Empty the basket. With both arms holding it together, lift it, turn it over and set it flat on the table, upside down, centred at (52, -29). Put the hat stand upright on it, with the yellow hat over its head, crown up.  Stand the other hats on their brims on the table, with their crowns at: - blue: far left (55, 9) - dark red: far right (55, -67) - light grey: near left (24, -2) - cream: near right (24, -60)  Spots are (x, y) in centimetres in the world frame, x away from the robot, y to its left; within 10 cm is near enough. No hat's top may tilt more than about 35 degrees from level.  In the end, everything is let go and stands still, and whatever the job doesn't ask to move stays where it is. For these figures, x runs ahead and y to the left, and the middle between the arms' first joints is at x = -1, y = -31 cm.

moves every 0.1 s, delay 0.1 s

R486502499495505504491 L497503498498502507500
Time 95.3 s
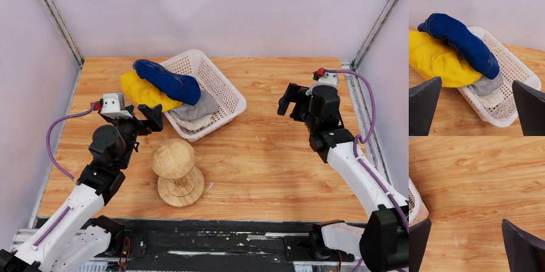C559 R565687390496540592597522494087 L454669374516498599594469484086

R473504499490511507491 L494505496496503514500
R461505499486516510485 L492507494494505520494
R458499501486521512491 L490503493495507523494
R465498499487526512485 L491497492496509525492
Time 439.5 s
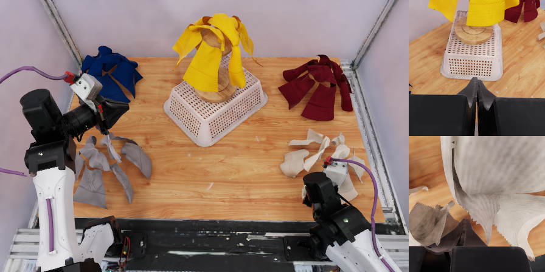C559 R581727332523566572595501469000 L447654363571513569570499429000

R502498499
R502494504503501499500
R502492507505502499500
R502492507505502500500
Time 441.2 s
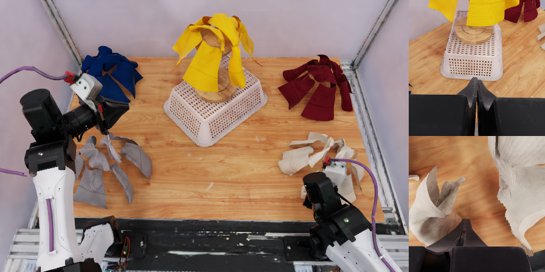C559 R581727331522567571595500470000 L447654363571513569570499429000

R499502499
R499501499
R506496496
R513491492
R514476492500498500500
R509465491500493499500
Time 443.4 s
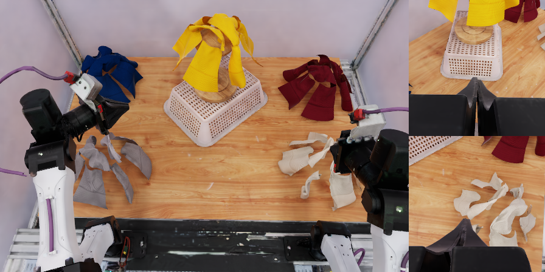C559 R576666339487549586599500514000 L447654363571513569570499429000

R493495502503495501500
R493495502503496501500
R494495502503497501500
R496496502502498501500
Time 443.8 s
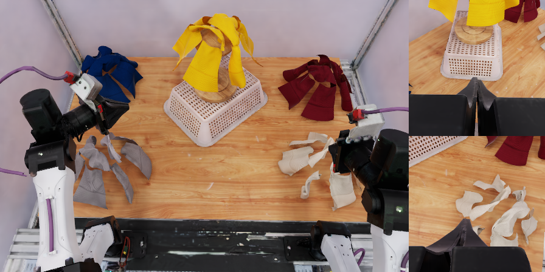C559 R575666340485548587598500517000 L447654363571513569570499429000

R497498501
hold
hold
hold
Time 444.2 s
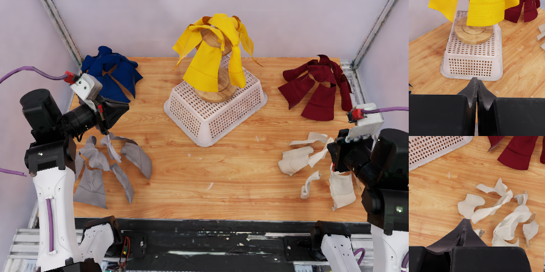C559 R574665340483546587598500519000 L447654363571513569570499429000

hold
R501501499499501500540 L500500500500500500540
R501501499499501500540 L500500500500500500540
R501501499499501500540 L500500500500500500540
R501501499499500500540 L500500500500500500540
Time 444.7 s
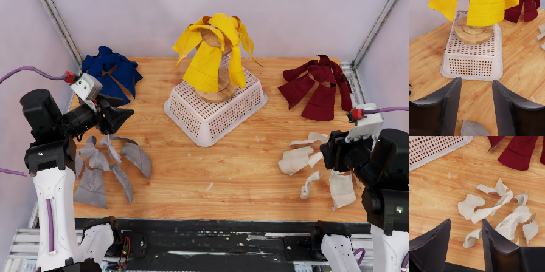C559 R574665340483546587598500519040 L447654363571513569570499429039

R501501499499500500538 L500500500500499500539
R501501499500500500525 L500500500500500500525
hold
hold
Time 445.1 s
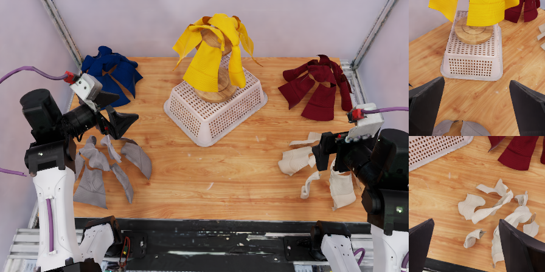C559 R574665340482546587598501520080 L447654363571513569570499429079

hold
hold
hold
hold
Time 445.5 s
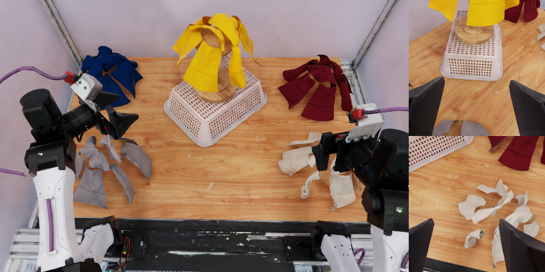C559 R574665340482545587598501520080 L447654363571513569570499429079

hold
hold
hold
hold
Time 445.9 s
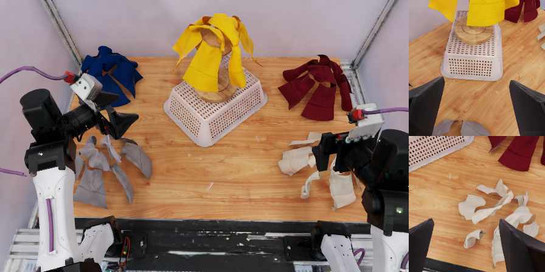C559 R574665340482545587598501520080 L447654363571513569570499429079

hold
hold
hold
hold
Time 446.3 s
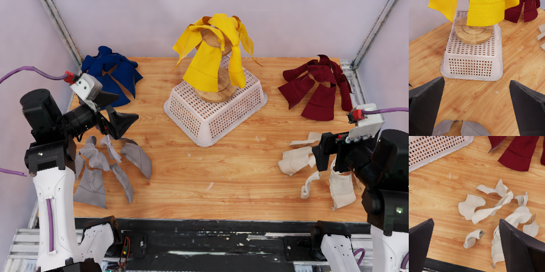C559 R574665340482545587598500520080 L447654363571513569570499429079

hold
hold
hold
hold
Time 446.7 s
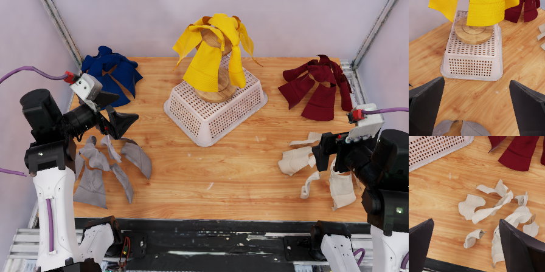C559 R574665340482545587598500520080 L447654363571513569570499429079

hold
hold
hold
hold
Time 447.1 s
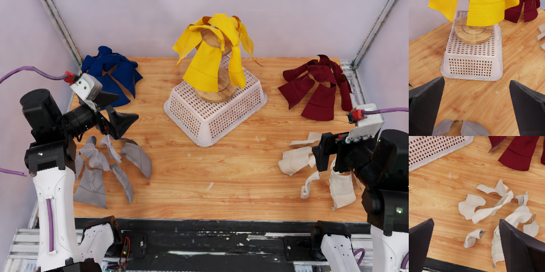C559 R574665340482545587598501520080 L447654363571513569570499429079

done
